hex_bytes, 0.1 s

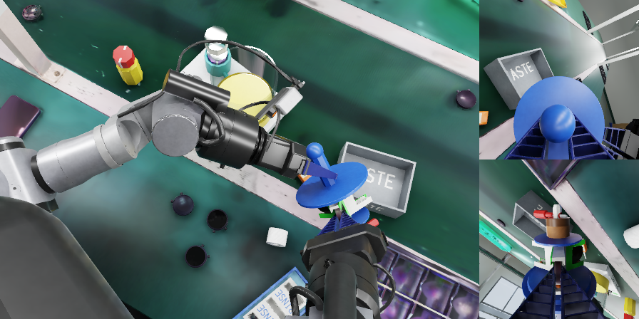R 167 732 143, 24 76 61, -86 45 -22, 8. L 153 728 220, 91 38 -14, 27 -83 -49, 22. Camera 869, 0 95 32, 100 0 0

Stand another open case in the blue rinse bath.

8047FC7D1800800800FFF800800800800800800FFF
